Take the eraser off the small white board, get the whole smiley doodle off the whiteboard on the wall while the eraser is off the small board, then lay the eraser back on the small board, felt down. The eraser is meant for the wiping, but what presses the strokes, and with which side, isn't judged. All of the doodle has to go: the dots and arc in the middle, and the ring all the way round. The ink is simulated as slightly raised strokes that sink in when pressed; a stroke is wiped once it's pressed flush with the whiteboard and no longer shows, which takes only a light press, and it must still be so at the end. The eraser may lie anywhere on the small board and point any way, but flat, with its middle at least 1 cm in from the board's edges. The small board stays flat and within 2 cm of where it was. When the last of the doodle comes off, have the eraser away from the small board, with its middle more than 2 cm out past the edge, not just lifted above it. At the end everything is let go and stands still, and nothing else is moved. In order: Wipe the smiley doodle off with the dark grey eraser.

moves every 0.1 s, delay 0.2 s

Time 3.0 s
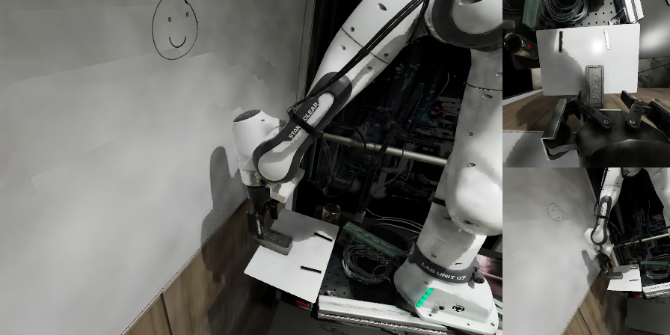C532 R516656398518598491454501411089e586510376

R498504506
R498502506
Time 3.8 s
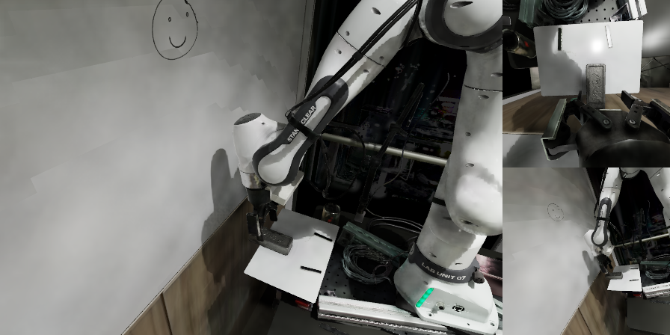C532 R515658398518598491454500411089e585510377

hold
hold
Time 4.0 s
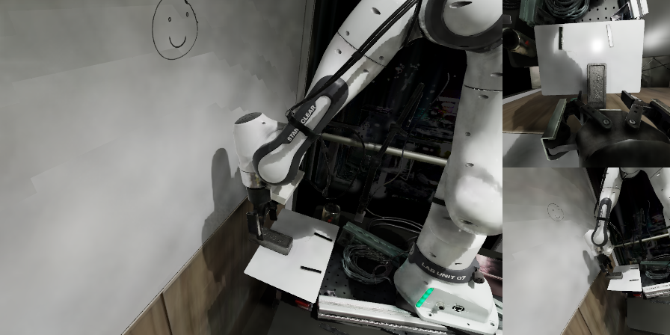C532 R515658399517598491454500411089e585510377

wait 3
R501503500
R501505500
R502507500
R503509500
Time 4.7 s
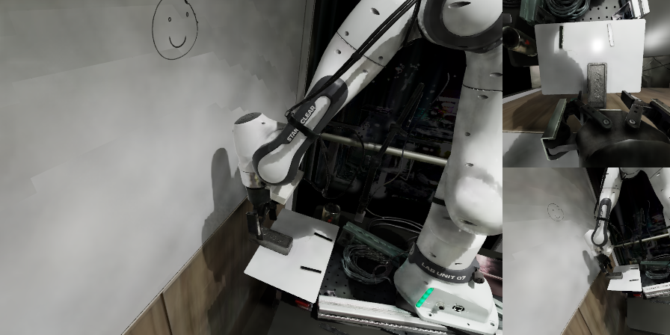C532 R515658399517598491455500411089e585511378

R503510500
R504509500
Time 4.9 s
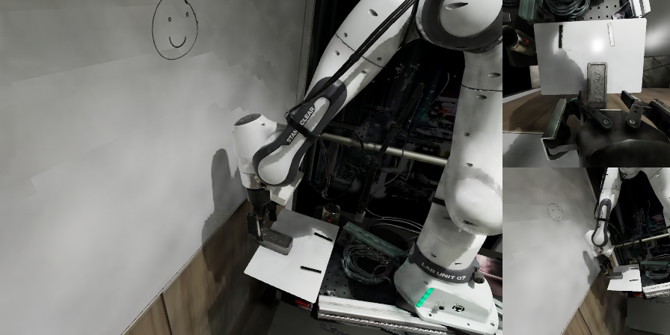C532 R515659399517598491455500411089e584511378

R504509500
R504509500
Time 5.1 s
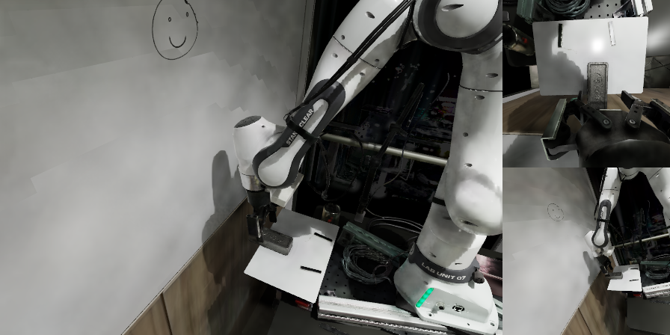C532 R515660399517598491455500411089e583511379

R504509500
R505509499
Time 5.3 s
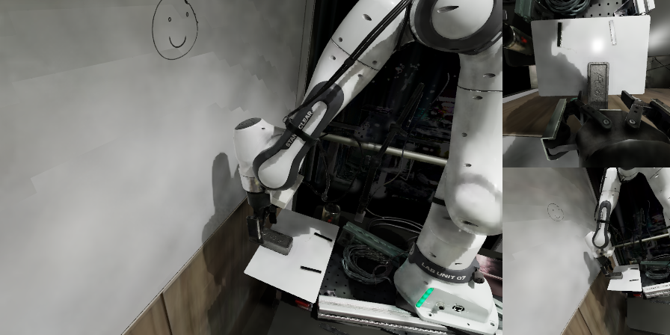C532 R515662399518598491455500411089e582512379

R505509499
R505509499
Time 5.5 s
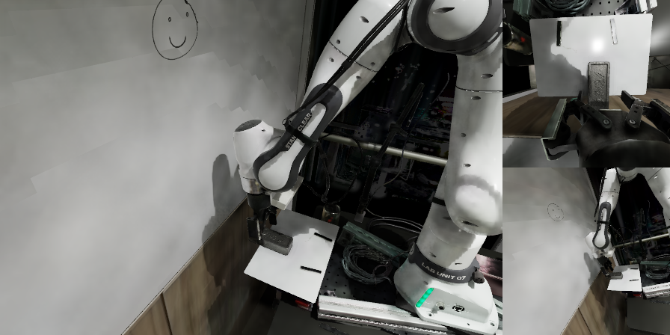C532 R515663399518598491455500411089e581512380

R506509499
R506509498
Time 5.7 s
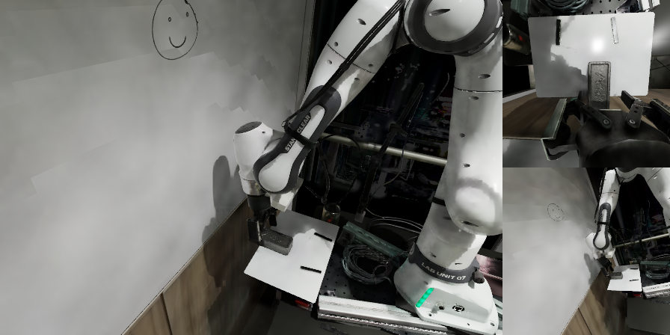C532 R515664399518598491455500410089e581513380

R506509498
R506506498
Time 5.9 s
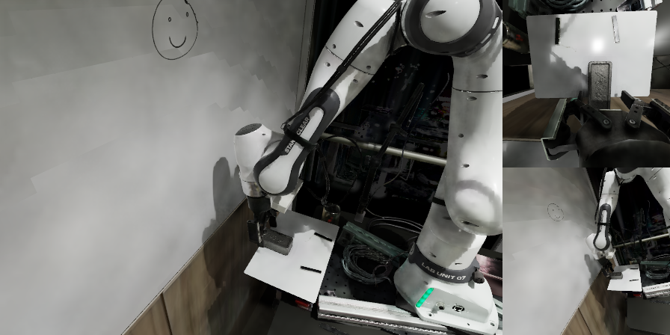C532 R516666400518598491456500410089e580514381

R506503498
R505501498501501500460
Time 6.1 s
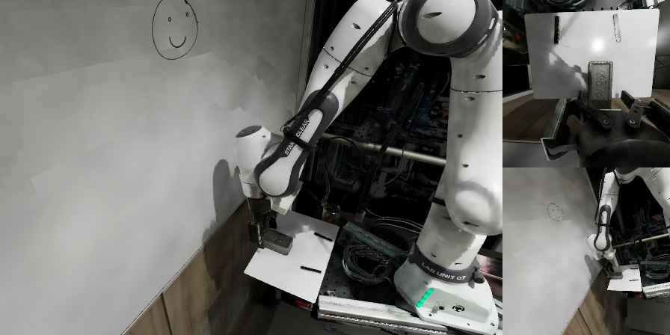C532 R516667399518598491456500410089e579514381

R505500499501501500460
R505500498501501500460
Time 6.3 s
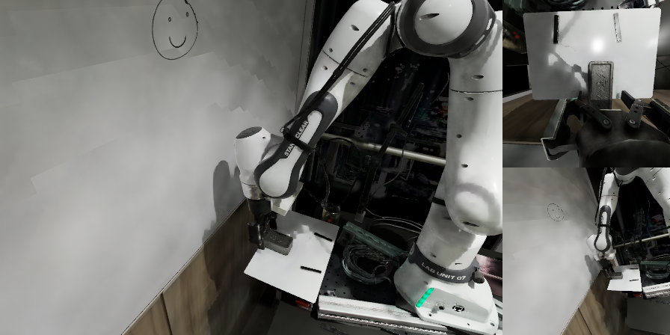C532 R516668399518598491456500410087e579514381

R505500498500501500460
R505499498500501500460
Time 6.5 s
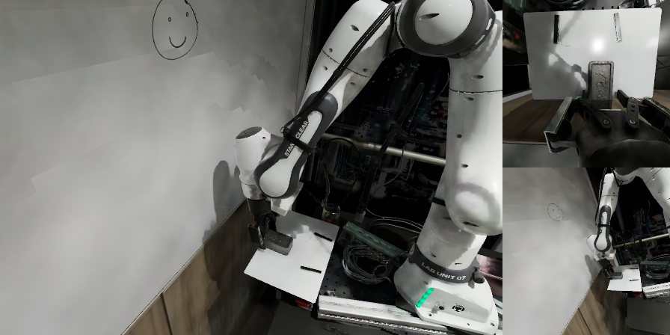C532 R516668399518598491456500410069e579514381

R503499499500501500460
R503498499500501500460
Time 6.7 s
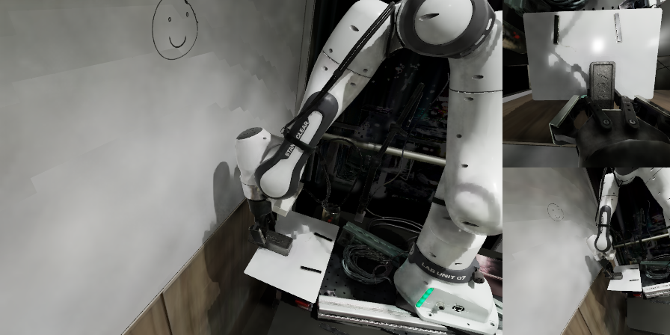C532 R516668399518598491456500410052e579514381

R503498499500501500460
R503498499500501499460
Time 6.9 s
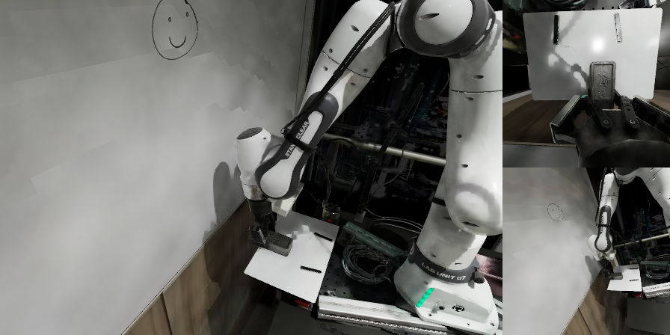C532 R516668399518598491456500410051e579514381

R502498499
hold
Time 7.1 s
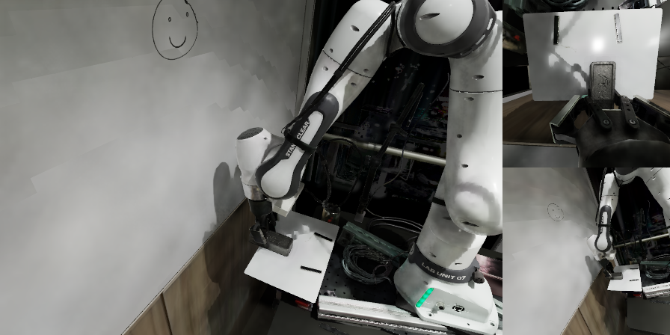C532 R517668399518598491456500410051e579514381

hold
hold
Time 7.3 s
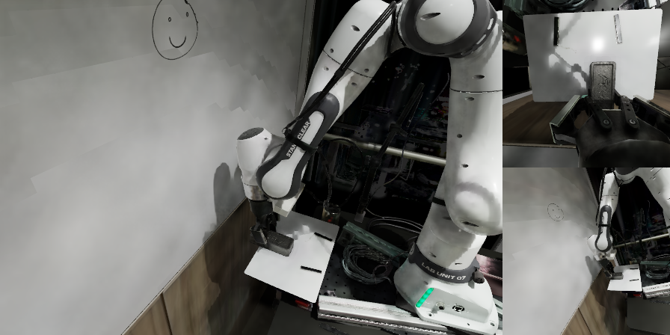C532 R517668399518598491455500411051e579514381

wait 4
R500484500
R499470500
R497450501
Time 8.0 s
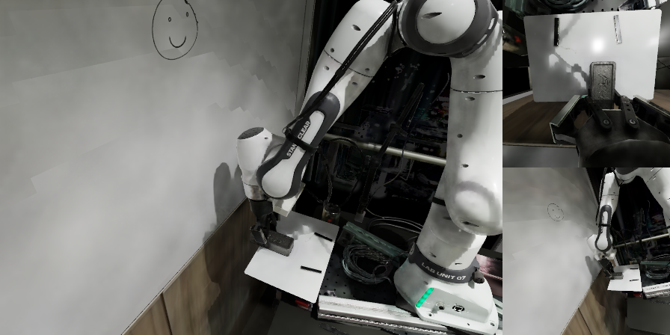C532 R517667399518598491455500411051e580514381

R495435500
R492425500501500504490
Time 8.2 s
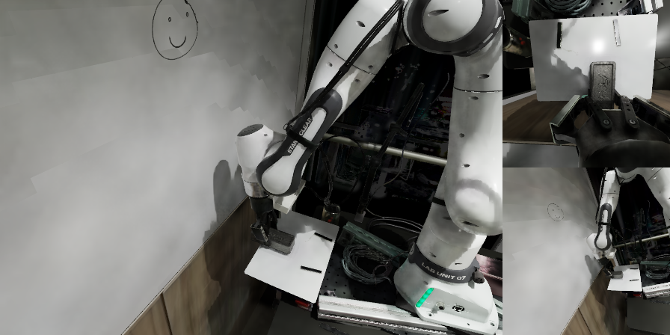C532 R518664400519598491455501411051e582512380

R491420500502499507490
R490419500504499511490
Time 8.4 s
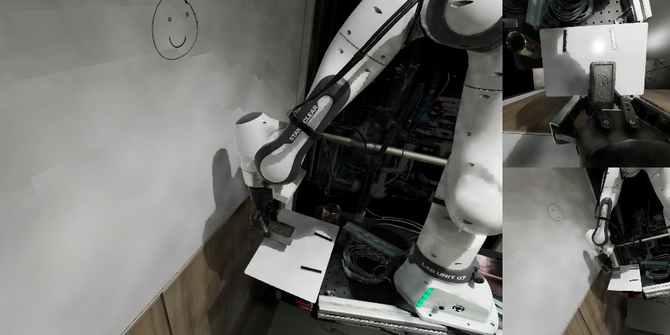C532 R518658400520598492455502411051e586510377

R491419500505498515490
R492424500507498519490
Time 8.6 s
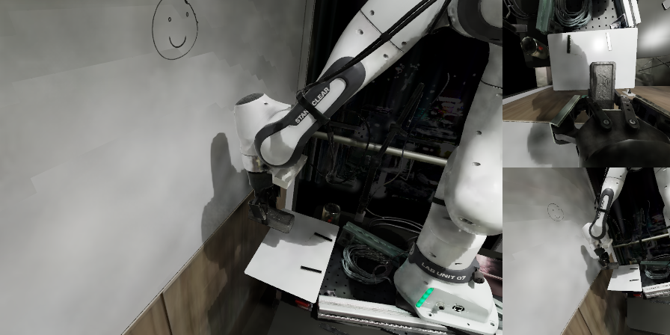C532 R515643401516599495454503411051e595506371

R494428500509497521490
R494434499511497523490
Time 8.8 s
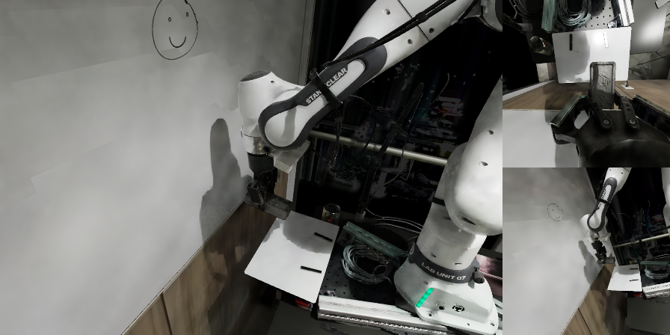C532 R513630403508600498453502412051e604504366

R492437500512497525490
R490440500513497526490
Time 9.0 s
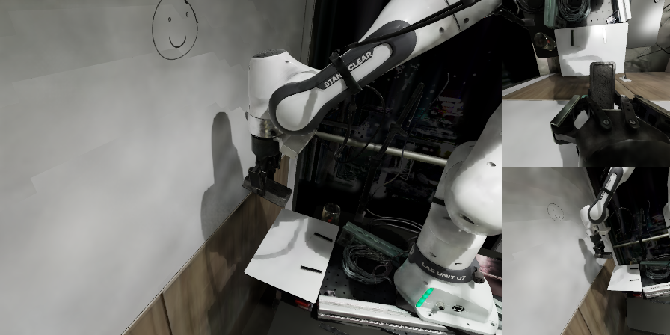C532 R512619403499600503452502412051e614503360

R489441501513497526490
R488441502513497526490
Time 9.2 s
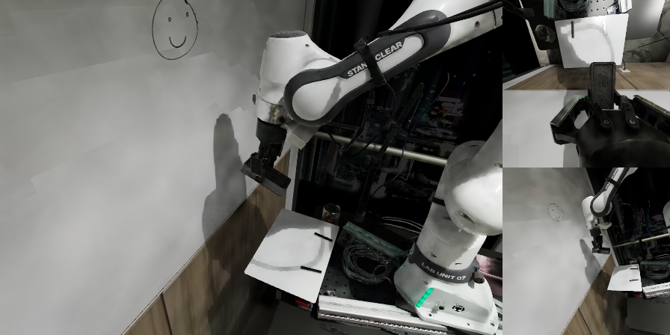C532 R510609404487599509452502412051e623504355

R487440502513497526490
R486440503513497526490
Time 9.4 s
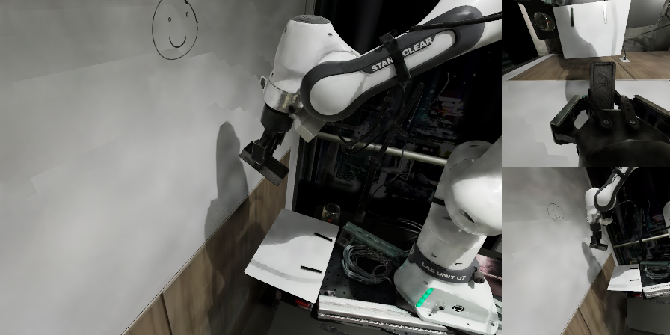C532 R509600405475595516452502412051e631506350

R486440503513497526490
R485440504513497526490
